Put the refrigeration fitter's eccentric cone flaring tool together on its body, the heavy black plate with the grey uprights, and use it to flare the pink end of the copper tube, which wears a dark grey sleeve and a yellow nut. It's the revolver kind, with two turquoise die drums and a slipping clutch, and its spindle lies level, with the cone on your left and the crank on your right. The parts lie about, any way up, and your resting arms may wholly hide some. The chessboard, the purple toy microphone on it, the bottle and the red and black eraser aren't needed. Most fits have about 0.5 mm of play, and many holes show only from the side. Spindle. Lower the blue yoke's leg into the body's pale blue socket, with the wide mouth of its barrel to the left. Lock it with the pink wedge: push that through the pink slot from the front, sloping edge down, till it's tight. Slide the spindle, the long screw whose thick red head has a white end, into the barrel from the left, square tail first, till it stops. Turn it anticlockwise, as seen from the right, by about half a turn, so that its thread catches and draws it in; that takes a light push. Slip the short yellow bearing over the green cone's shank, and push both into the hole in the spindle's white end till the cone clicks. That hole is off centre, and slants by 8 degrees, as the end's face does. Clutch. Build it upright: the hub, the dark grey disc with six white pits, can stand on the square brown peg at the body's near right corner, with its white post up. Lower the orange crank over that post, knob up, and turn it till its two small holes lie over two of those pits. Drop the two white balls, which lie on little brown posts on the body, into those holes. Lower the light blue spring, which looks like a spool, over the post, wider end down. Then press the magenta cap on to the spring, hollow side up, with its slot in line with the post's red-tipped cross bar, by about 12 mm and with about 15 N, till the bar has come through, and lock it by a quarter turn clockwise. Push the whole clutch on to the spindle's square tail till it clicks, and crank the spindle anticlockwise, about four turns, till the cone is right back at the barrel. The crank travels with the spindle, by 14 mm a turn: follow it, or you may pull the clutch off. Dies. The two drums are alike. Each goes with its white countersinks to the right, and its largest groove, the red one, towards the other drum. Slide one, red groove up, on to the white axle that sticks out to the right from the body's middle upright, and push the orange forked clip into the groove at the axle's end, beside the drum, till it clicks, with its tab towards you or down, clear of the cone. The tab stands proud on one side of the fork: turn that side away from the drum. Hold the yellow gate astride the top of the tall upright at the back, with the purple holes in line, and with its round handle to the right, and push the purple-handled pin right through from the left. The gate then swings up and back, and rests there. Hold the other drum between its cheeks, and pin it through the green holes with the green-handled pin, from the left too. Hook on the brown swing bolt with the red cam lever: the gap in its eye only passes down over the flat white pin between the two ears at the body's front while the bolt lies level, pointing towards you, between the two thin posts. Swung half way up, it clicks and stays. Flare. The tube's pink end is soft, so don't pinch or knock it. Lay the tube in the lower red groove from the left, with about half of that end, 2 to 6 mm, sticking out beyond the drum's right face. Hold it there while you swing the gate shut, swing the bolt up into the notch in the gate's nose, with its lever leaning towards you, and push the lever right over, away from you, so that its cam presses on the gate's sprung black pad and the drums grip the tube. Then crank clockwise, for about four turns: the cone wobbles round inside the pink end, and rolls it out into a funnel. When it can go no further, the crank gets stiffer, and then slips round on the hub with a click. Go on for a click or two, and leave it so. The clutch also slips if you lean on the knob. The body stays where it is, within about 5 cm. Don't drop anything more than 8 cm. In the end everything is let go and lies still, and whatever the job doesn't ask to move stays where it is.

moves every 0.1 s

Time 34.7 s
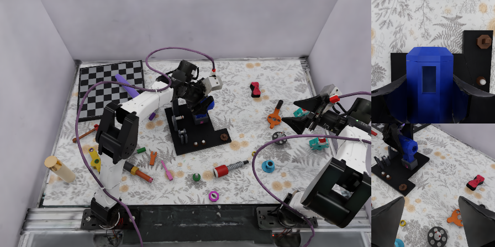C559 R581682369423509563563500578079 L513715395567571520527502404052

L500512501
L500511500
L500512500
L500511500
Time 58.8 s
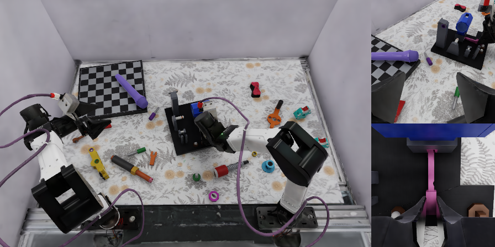C559 R513734374482571568597500525013 L425682368575509565565499424078

R498497505
R498497505
R498497505
R498497505
R498497504
R498497503
R498498501
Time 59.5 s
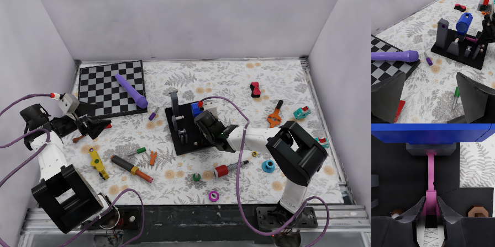C559 R513733375482571568597500525013 L425682368575509565565499424078

R498498501
R498498501
R498498501
R498498501
R499498501
R499498501
R499498501
R499498501
R499498501
R499498501
R498498505
R497498509
R496498513
R496500514
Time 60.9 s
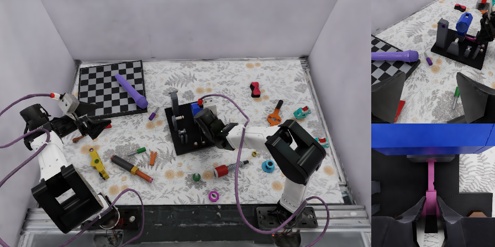C559 R513733378482570569597501524013 L425682368575509565565499424078

R496501514
R497501513
R497501513
R497500513
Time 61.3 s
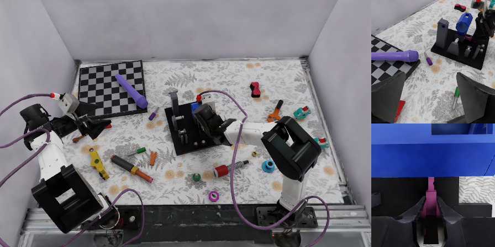C559 R511733382482570569597501525013 L425682368575509565565499424078

R498501509
R499500508
R499500507
R499500508
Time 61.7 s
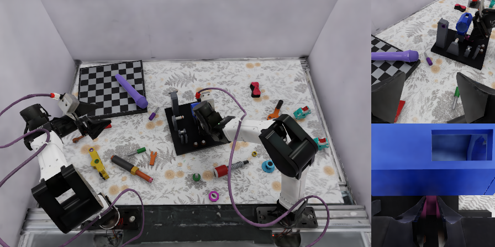C559 R511733385482570569597501525013 L425682368575509565565499424078

R499497510500501500490
R499495511501501500490
R499495509
R499496507
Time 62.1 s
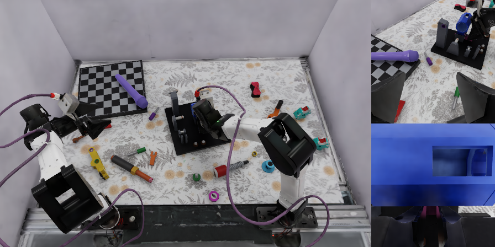C559 R511733386482571568597500525013 L425682368575509565565499424078

R499496507502501502490
R499496507502501502490
R499496507502501502490
R499496507502501501490
R499496507502501501490
R499496507502501501490
R499496507502501502490
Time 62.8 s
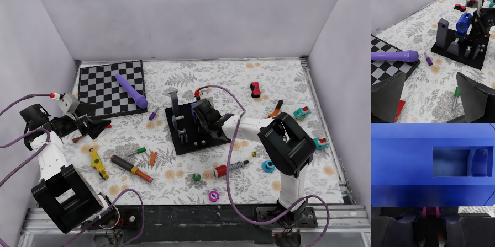C559 R511733386482571568597500525013 L425682368575509565565499424078

R499496507502501502490
R499496507502501502490
R499496507503502501490
R499496507503502501490
R499498503501501501490
R498500499500500500490
R498500499
R498500499
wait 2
R499500499500500500522
R499500499500500500522
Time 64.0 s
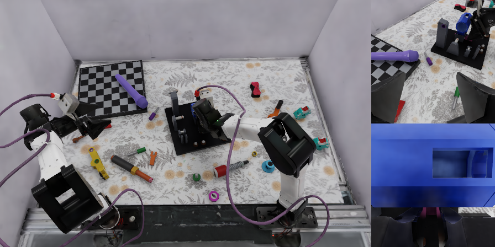C559 R510731387481570569597502525023 L425682368575509565565499424079

R499500499500500500520
R506509491497500497500
R508512490496500496500
R508512490496500496500
R509512491496500496500
R511504484496500496500
R513496477496500497500
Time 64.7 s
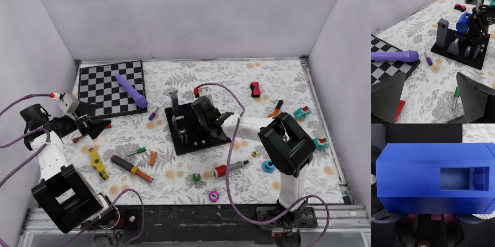C559 R509730388480569570597503526034 L425682368575509565565499424079

R514488469496500497500
R515476465497501497500
R510476472
R509486480
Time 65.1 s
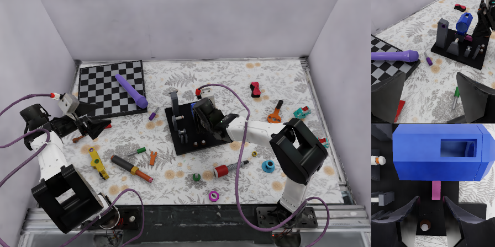C559 R509723382478568570596504527034 L425682368575509565565499424079

R512501486497502496500
R513509488496502495500
R512508489497502496500
R512507490497502496500
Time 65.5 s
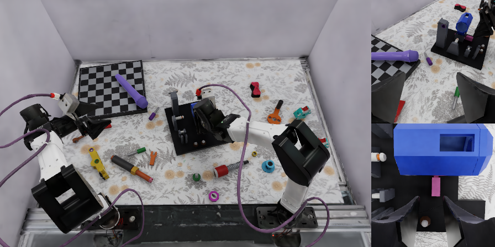C559 R511724381479570569596503526034 L425682368575509565565499424079

R510505491498502497500
R505499495
R501495498
R499495500
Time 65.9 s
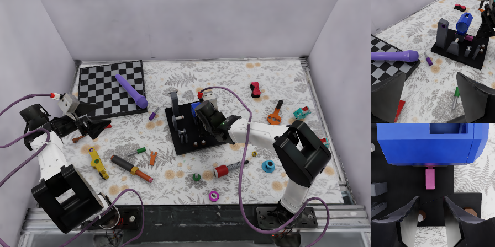C559 R513725379482571568597501525034 L425682368575509565565499424079

R499497501
hold
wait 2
R509496500497497500506 L510505496495502501500
R518491499494494500506 L520509493491505502500
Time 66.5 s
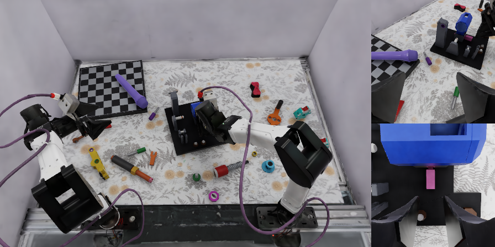C559 R513724378481571568597501525037 L426683368576510564565497424079

R535482495490488501514 L537517486483509505500
R548474493488483503510 L549521483478512508500
R556470489488477506517 L555525479475513511496
R555471483489473508511 L556528477474512514500
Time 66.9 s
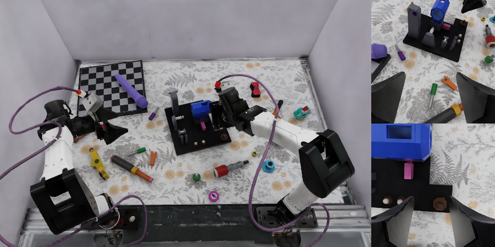C559 R526715380475574562595507530051 L440688363583523551554486417078

R552475478493469511517 L555527477475510517494
R549477475496468514510 L554529477475508519500
R546476475503468516517 L553532479476505521495
R543472476509468519511 L551534482479502523500
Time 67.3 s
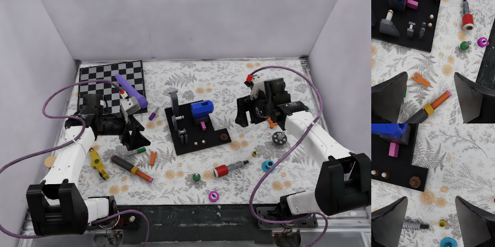C559 R550704377455570555586518547073 L464697353584549523540473412071

R541468478517470521510 L551533485484500524500
R539465479522471522500 L550533489487499524500
R537463481529474521500 L551534493491498525500
R534462482533476521500 L553532497494497525500
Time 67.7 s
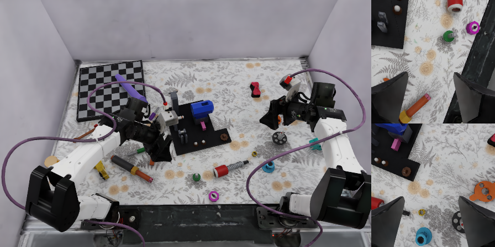C559 R569695373438551560576520562079 L481709342570571503537468413070

R529462483536480519500 L556525501501497523500
R526461485538483517500 L560520503506496521500
R517466487535486515500 L561519502510496519500
R511470489531488512500 L563520501512496518500
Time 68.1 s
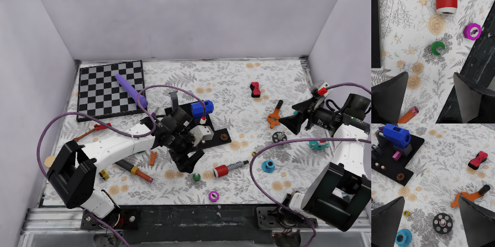C559 R581688370430525567570508571079 L499718335551586498537476410070

R502477493522489510500 L563520502515497516500
R497481496516491507500 L563519502516497514500
R495486497511492506500 L553515504516496510500
R496490498508494505500 L544511506515495506500
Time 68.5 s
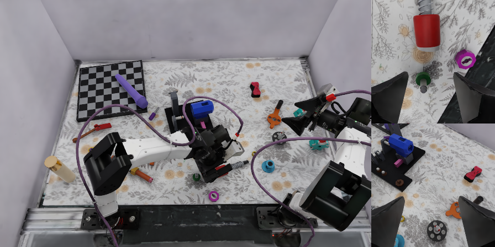C559 R582684370426515566567501574079 L516725330538593504535490407070

R496492497505495505500 L526504510512494503500
R497493497505495505500 L516498513509494500500
R497494497504496505500 L511495514507495498500
R498496497502497505500 L509494513506496498500
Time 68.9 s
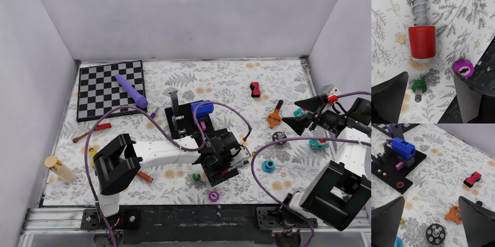C559 R581683370425512565565498576079 L520727329533594510535497407070

R498498498500498504500 L510494512505497497500
R499500499499498503500 L510494511505497497500
L510495509504497497500
L508498507503498498500
